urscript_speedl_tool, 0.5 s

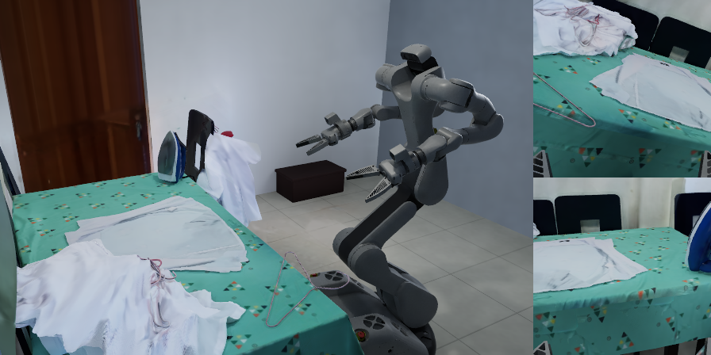R 167 629 2101, -88 37 -29, -31 0 95, 119. L 329 631 1614, -89 37 -27, -40 -33 86, 119. Base. Camera 825, 0 34 94, 100 0 0

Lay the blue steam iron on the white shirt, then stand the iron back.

speedl(in_tool([0.000, 0.000, 0.000, 0.00, 0.00, 0.00]), a=5) # right
rq_move(3) # right
speedl(in_tool([0.000, 0.000, 0.000, 0.00, 0.00, 0.00]), a=5) # left
rq_move(2) # left
set_base([0.046, 0.015, 0.000])
